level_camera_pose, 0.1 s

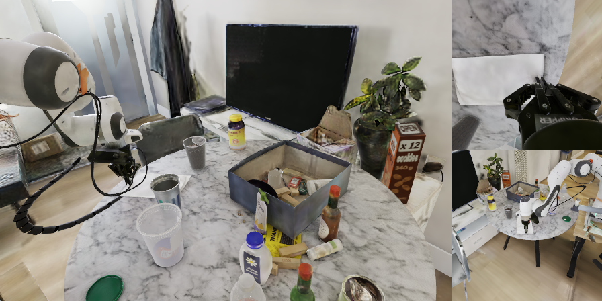R -428 587 851, -1 100 -2, -97 0 22, 9. Camera 604, -4 49 87, 100 8 0
R393647463499600498403500522009

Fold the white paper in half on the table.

R395635462490600502403490522000
